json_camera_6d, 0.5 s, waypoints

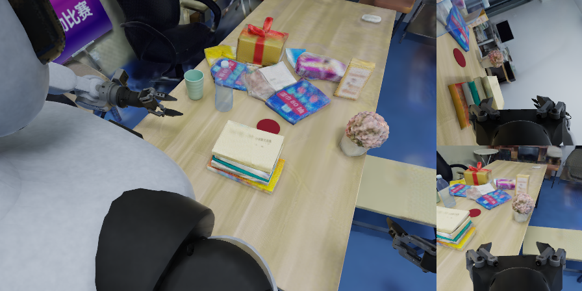R 369 146 458, 14 -29 95, 99 11 -11, 90. L -121 -117 742, 97 20 -13, -6 -34 -94, 90. Camera 719, 0 -61 -79
{"right": {"position": [0.369, 0.146, 0.458], "rotation": [0.071, -0.950, -0.304, 0.988, 0.108, -0.109], "gripper": 0.090}, "left": {"position": [-0.121, -0.117, 0.742], "rotation": [0.232, -0.919, 0.318, -0.057, -0.339, -0.939], "gripper": 0.090}}

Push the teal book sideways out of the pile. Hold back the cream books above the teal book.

{"right": {"position": [0.369, 0.146, 0.458], "rotation": [0.071, -0.950, -0.304, 0.988, 0.108, -0.109], "gripper": 0.090}, "left": {"position": [-0.046, -0.039, 0.817], "rotation": [0.201, -0.780, 0.593, 0.038, -0.599, -0.800], "gripper": 0.090}}
